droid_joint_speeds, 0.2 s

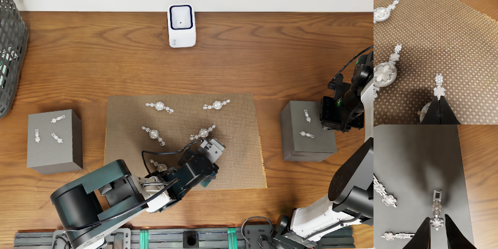R joints -25 100 79 -70 0 -10, 282 -379 124, -1 0 -100, -26 -96 0, 11. L joints -61 103 29 37 -14 -10, 231 -72 32, 60 -55 -58, -68 -73 0, 1. Camera -8 32 903, 36 -4 -93, -3 -100 3

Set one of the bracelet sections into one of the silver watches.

[0.01, 0.01, 0.01, -0.02, 0.01, 0.01, 0.93, 0.00, 0.00, 0.00, 0.00, 0.00, 0.00, 0.98]
